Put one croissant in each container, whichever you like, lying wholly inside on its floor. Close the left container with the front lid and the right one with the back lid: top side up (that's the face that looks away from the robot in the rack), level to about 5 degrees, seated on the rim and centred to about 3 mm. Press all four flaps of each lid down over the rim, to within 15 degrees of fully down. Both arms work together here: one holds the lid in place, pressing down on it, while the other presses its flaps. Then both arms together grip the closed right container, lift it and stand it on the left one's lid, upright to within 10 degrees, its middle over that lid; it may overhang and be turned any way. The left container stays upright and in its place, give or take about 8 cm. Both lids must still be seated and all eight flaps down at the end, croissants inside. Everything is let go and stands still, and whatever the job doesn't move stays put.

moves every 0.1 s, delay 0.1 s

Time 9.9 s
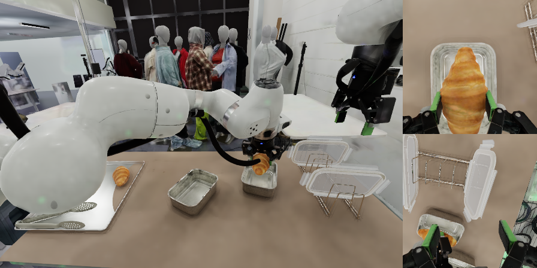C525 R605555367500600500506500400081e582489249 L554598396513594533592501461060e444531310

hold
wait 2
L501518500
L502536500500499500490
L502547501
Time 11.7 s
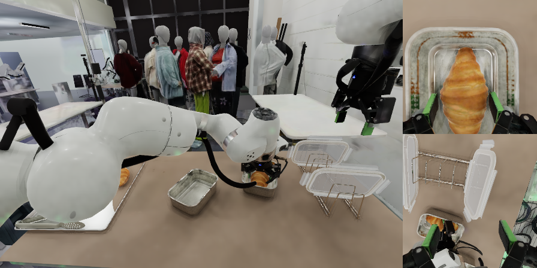C525 R605555367500600500506500400081e582489249 L555617396514593533593500462073e445534311

L493442500
L469453501498496500500
L447478504495492500500
L433502507495490500500
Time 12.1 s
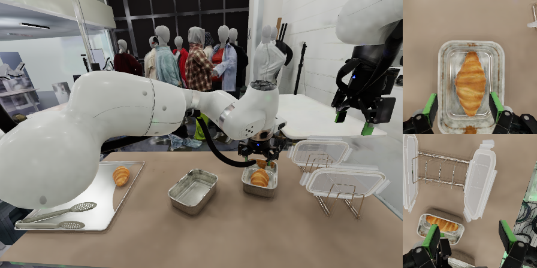C525 R605555367500600500506500400081e582489249 L543600397511594531595500468073e438524309

L436501507496490499500
L438500502496490500500
L437501503495491499500
L435502506495491499500
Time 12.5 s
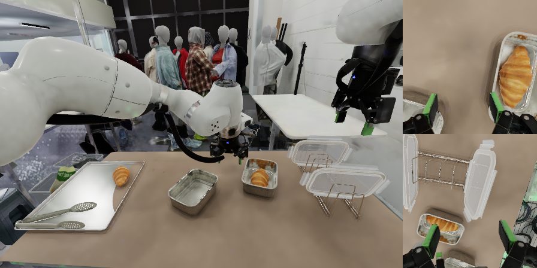C525 R605555367500600500506500400081e582489249 L516600400507596526598498483073e425510306

L437502506496491499500
L438501504496491500500
L438500504496491500500
L437500505495491499500
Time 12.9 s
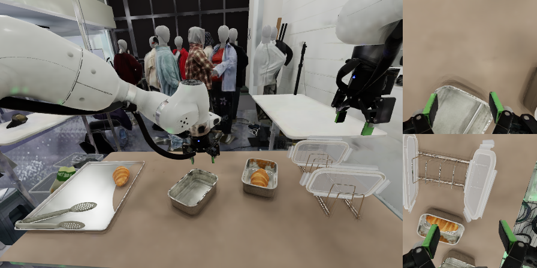C525 R605555367500600500506500400081e582489249 L490601402504598521600497497073e414502302

L437501506496490499500
L438501505496491500500
L439501505496491500500
L438500505495491499505
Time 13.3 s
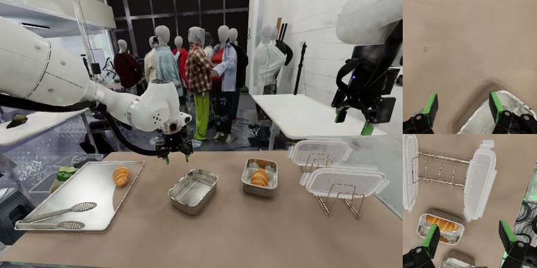C525 R605555367500600500506500400081e582489249 L464602405502599515599496512073e405497298

L436500506495491500505
L438501504495491500505
L440501505495490500500
L439500505496490499500
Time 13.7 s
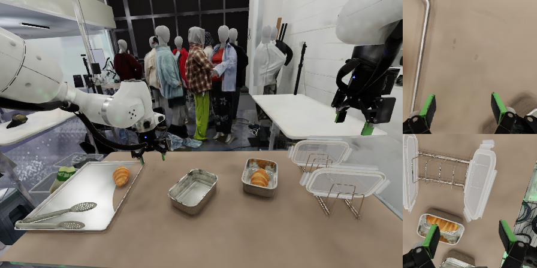C525 R605555367500600500506500400081e582489249 L437602408500600508596497527079e399495297

L437500506496491500500
L438500505495491500500
L439500506495491500500
L453500506496493499500
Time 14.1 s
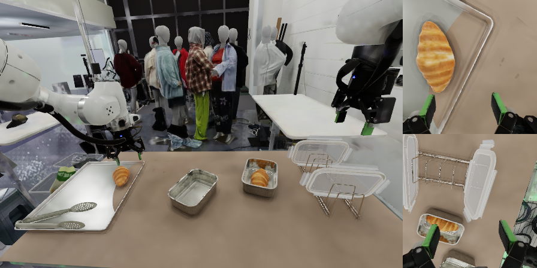C525 R605555367500600500506500400081e582489249 L410602410500600502592499540079e394495297

L468500504497495500500
L489500502
L498499501
hold
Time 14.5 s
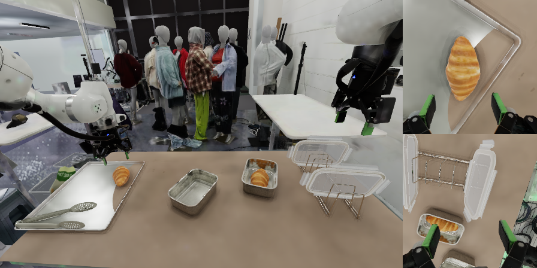C525 R605555367500600500506500400081e582489249 L402602411500600500590500544079e392495299

hold
hold
hold
R501508492505505500487 L497516504500502500500
R501516484509509499487 L495531509500503500500
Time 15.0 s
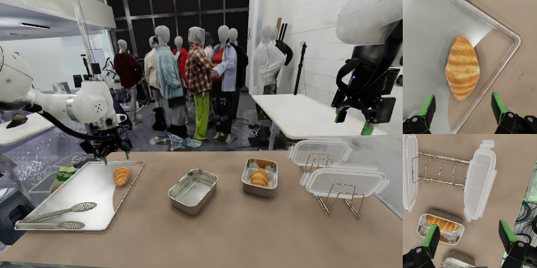C525 R605556366500600501503501400078e580490245 L402603411500600499590501543079e393496301

R501522477513511499477 L496542509
R499521478513511499485 L500538505
R500520482512511499474 L502524501
R501521481511510499481 L501519501
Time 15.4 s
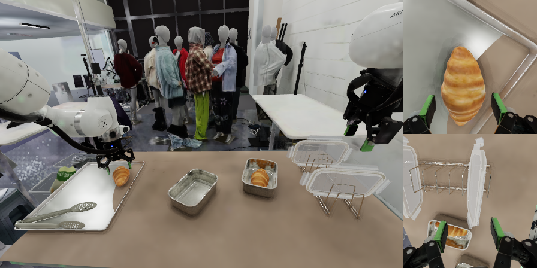C525 R606564358503598518487518403052e574495230 L401619413499600499591501542079e394499307

R500516485509508499484 L500511501
R499512488507506499493 L500505501
R499505496504503500495 L500500501501500499460
R500503499 L500500501500500499460
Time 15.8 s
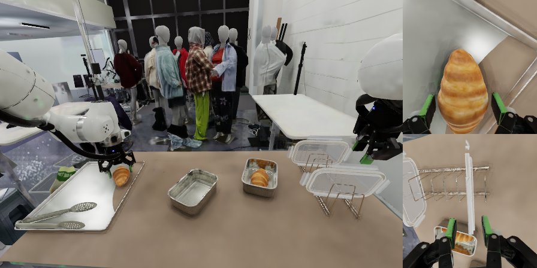C525 R606568353506596527479528406036e569500221 L401621413500600500591501542077e394500308

R500500501 L500501500500500499460
L501501500500500500460
L500496500500500500460
L500491500500500500460
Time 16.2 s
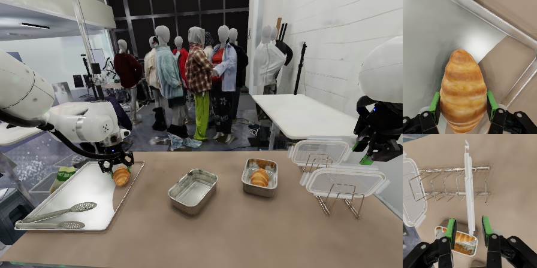C525 R606568353506596528479528406036e569501220 L401621413500600500591500542062e394500307

L500469500500500500460
L499451500
L507443495500503501490
L516450491499506501490
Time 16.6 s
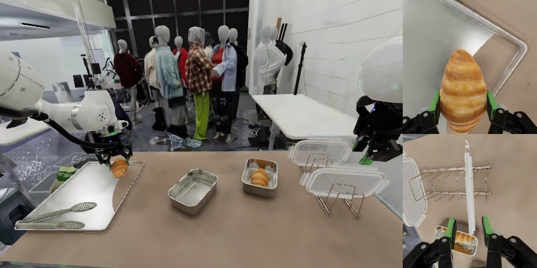C525 R606568353506596528479528406036e569501220 L401604413500600500591500540062e393497302

L540474483500513500490
L554489479500518500490
L561501474500520500490
L559501476500520500490
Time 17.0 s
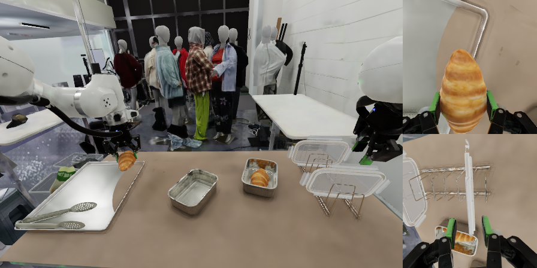C525 R606568353506596528479528407036e569501220 L423598405500600500599500517062e395494294

L557500476500519500490
L559501475501519500490
L560502475501520501490
L558501476501520500490
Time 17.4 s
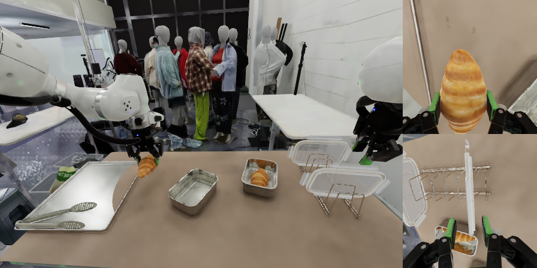C525 R606568353506596528479528407036e569501220 L448598394500600500599500487062e399493292

L558501477500520500490
L559501478500520500490
L560502478500520500490
L560501478500519501490
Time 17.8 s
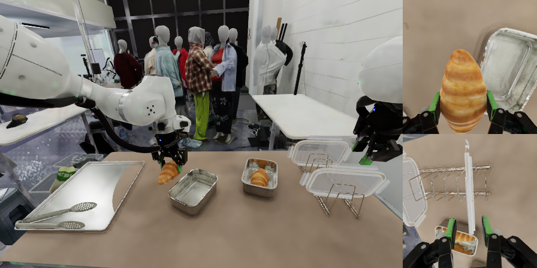C525 R606568353506596528479528407036e569501220 L473599384501600500591500458062e405494292

L545500483500514501490
L532500489500510501490
L511500497500505500490
L502500500
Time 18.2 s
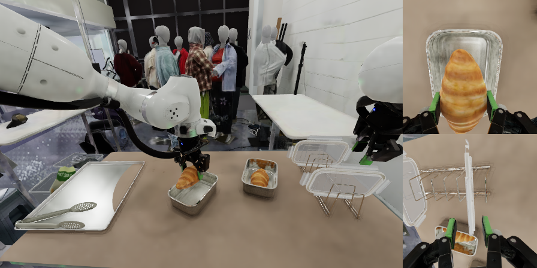C525 R606568353506596528479528407036e569501220 L487599378500600500583500444062e409496294

L498499501
hold
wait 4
R501514504497500500492 L501518501
R502528509494499501492 L502537501
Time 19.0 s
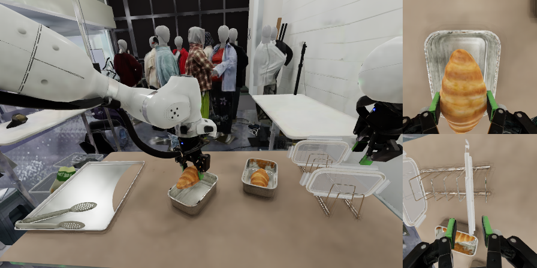C525 R606570353506596527479527406034e570499222 L487600378500600500583500444062e410497295

R503531511495499501492 L503549502
R504522510 L502544502
R501507502 L500527501
R499503500 L500520500
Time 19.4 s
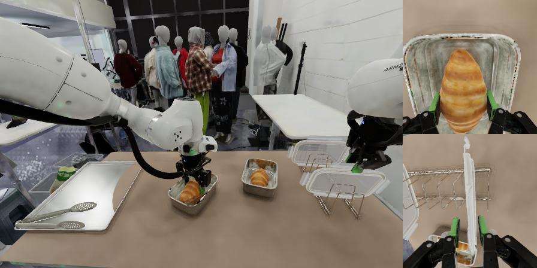C525 R607580356504597523480523405026e572496228 L487617378500600499583500444062e413500300

R500500500499500500474 L501512501
R500500500499500500474 L501506501
R500500500499500500477 L501501501500499500514
R501500501500500500485 L501501500500499500511
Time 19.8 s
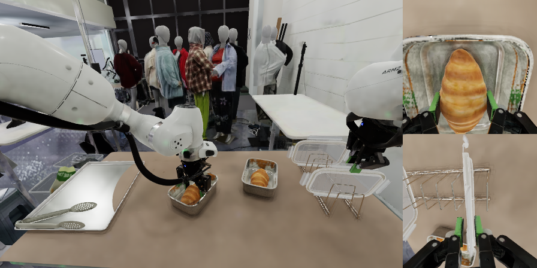C525 R607580356504597522480523405006e572496228 L487620378500600500583500444062e414501301

R500496500499500500494 L501501501500500500511
R500492499499500500494 L501500501500500500506
R499474494500500500494 L500493501
R499460490 L500485500
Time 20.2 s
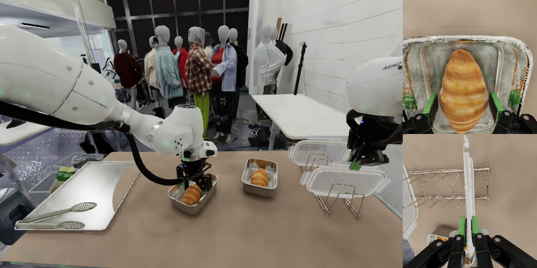C525 R607576356504597522480522405006e572497227 L487620379500600500583500444073e413500300

R498451486 L498458499500499498500
R497454488 L496438497499497497500
R489460493500498500494 L481443494497489489482
R480462495502495501494 L469464492495481481482
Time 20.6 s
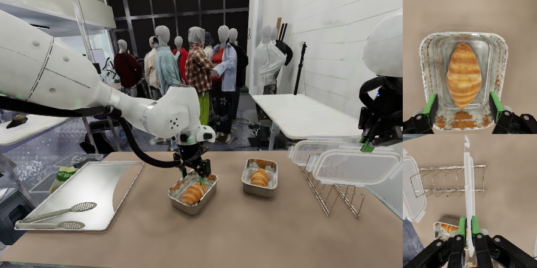C525 R605557352504597523481523405006e570500221 L486598378506600499587494451071e407495292

R457481503505489502494 L461488492496478476468
R441499511508484504494 L463489491497479477477
R434512516509482504494 L470487489496479478470
R437509516509482504494 L467488492496479478479
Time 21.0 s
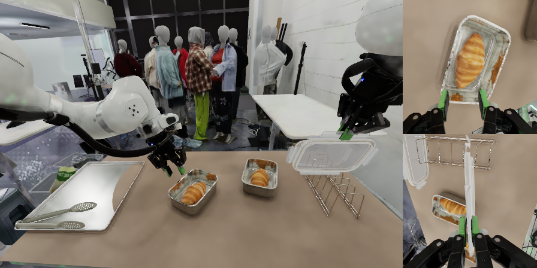C525 R583553356495595532500532405006e574501217 L470592375538592500591462482036e395489277

R438506515509482504494 L465489493497479478471
R436507516509483504494 L466488491497479477480
R436510517509483504494 L474490493498483482478
R437510517509482504494 L480494496498488488483
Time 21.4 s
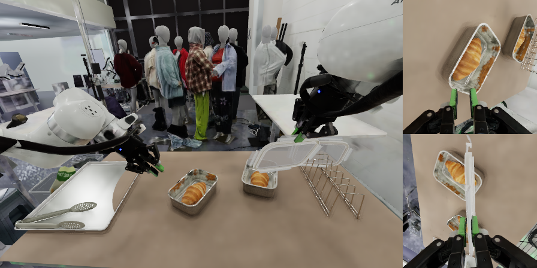C525 R557556361481590540522544413006e580499217 L456588373563577511576436510009e387488264

R437510517509482504494 L493498499499495495491
R437512516509483504494
R437513516508483504494
R437513516508482504494
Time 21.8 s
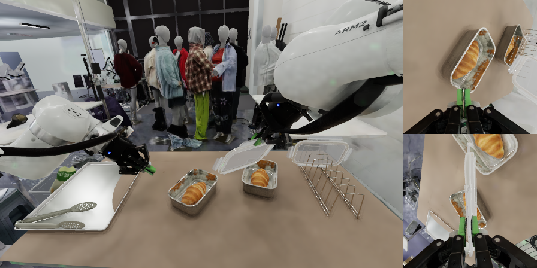C525 R530561367465583544541555428006e586494228 L455587372566574513573433514000e385488261

R437513517508482504494
R437514517509483505494
R436513516509483505494
R437513517509483505494
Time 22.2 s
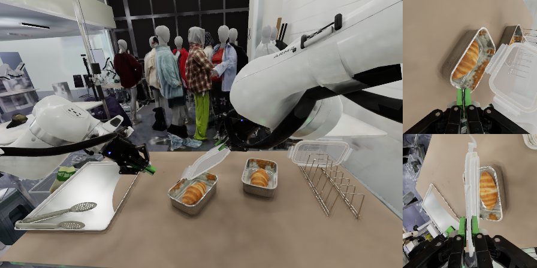C525 R504567373450575542555566448006e586489247 L455587372566574513573433514000e385488261

R451509514506487503494
R466506510504491503494
R486500504502495501494
R495498500
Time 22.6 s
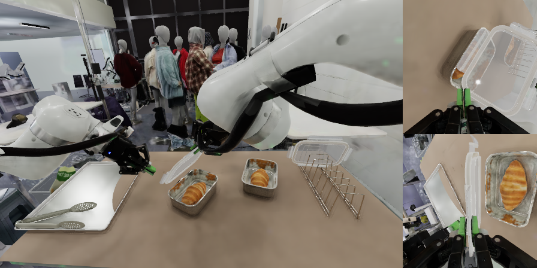C525 R489571377441571539559570460006e583488261 L455587372566574513573433514000e385488261

hold
hold
hold
R498513500
R495527501501500500494
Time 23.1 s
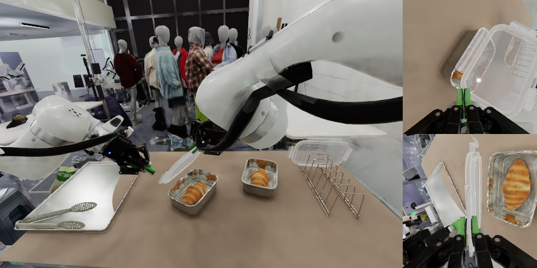C525 R489571377441571538559570460006e582488263 L455587372566574513573433514000e385488261

R504532497
R515524491
R523517485
R522519483
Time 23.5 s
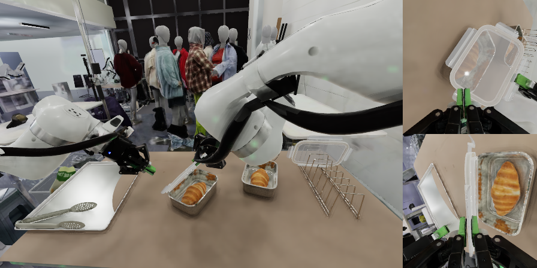C525 R493583374441571540559571461006e581489265 L455587372566574513573433514000e385488261

R518527487
R516528490
R512530493
R509532494
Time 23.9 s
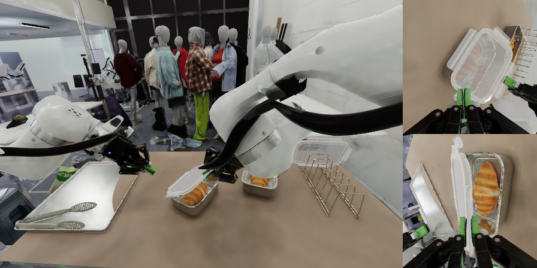C525 R500594369441571539559571461006e582488265 L455587372566574513573433514000e385488262

R505528497 L521506504
R503522499 L541513508
R501516501 L556518511
R501516500 L552518512
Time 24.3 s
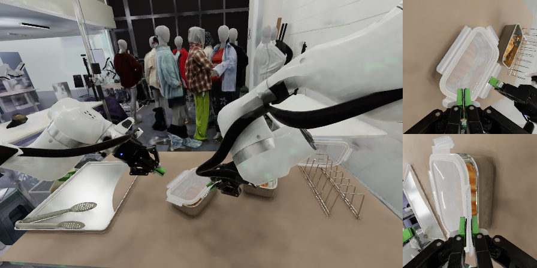C525 R502604368441571539559571461006e580489270 L469592374566574512573433514000e389488268

R500510501 L536510509
R500504501 L526507507
L511502503
L504500501
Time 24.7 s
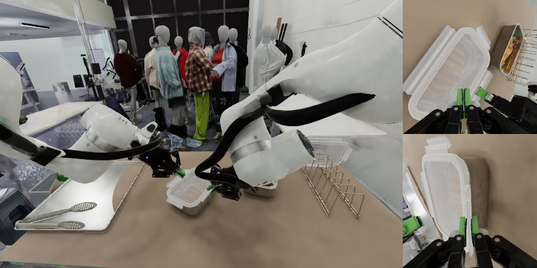C525 R502606368441571540559571461006e579490272 L480595377566574512573433514000e396489277

hold
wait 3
L512511501
L525523503
L522525504
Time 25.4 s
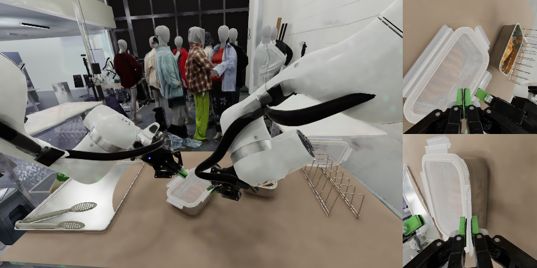C525 R502606368441571539559571461006e579490272 L484599377566574512573433514000e397490280

L508516504
L497504502
L499504499
R500500500500500500540 L501506499
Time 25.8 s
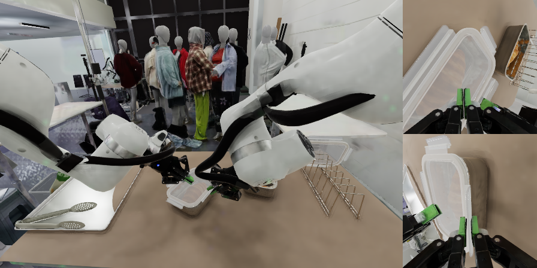C525 R502606368441571539559571461006e579490272 L486604378566574513573433514000e401491285

R500500500500500500540 L501507500
R500499500500500500539 L501506501
R500498500500500500530 L501508501
R501496499500500500522 L501506501
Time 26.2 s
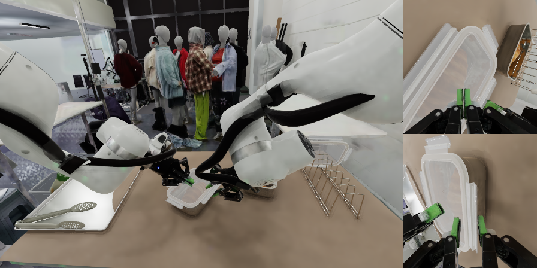C525 R502606368441571539559571461031e579490271 L486606378566574513572432514000e402492286

R503496498500500500514 L500506500
R507491495500500500507 L500506500
R510487493 L500506500
R509487492499500499460 L500506500
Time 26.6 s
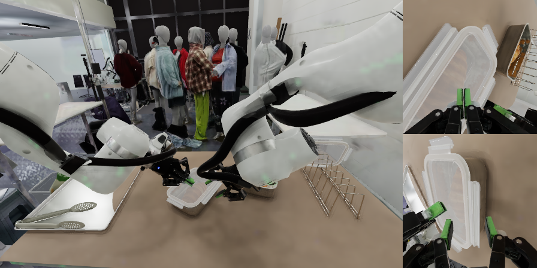C525 R504603367441571540559571461046e580489269 L486606378567574513572432514000e402492286

R507492493497500497460 L500506500
R500500498497500497460 L500506500
R497504502497500497465 L500506500
R497510502498501499474 L500506500
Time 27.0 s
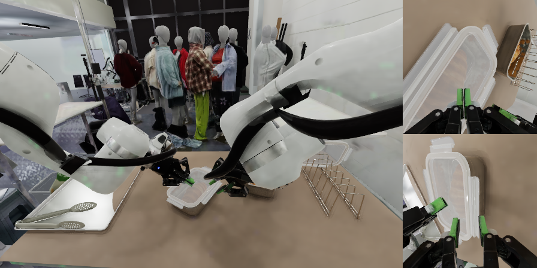C525 R505601366444573538561568459018e582488265 L486606378567574513572432514000e402492286

R499514502499501499482 L500506500
R499519501501500500490 L500506500
R499522501 L500506500
R497521503 L500506500
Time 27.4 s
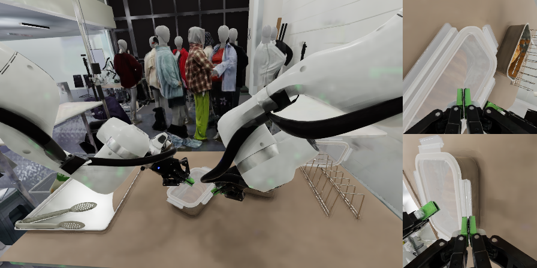C525 R505609366444574537562567459000e579489270 L486606378567574513572432514000e402492286

R495517505 L500506500
R493510505 L500506500
R493507505 L500506500
R493506504 L500506499
